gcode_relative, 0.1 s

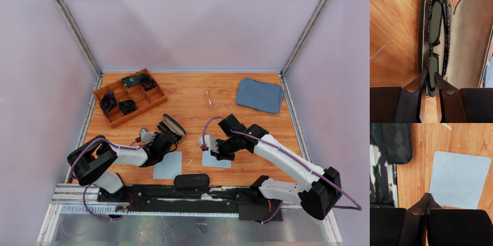R 132 -126 124, -4 53 -84, 100 6 -2, 0. L 271 97 29, 82 -2 -57, 51 -43 74, 13. Camera -183 -6 952, 51 3 -86, 2 -100 -2

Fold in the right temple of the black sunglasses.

T2 G91 G1 X0.1 Y-0.6 Z0.2 A-0.1 B-0.3 C0.0 S18.4
